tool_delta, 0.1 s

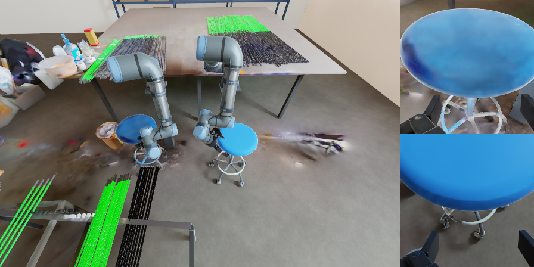R 123 974 698, 43 85 28, 55 0 -84, 88. L -438 974 758, -49 50 71, 82 0 57, 87. Camera 759, 0 76 65, 100 0 0

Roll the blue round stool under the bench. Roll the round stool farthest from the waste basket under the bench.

R489497524500500500500 L474500520500500500500
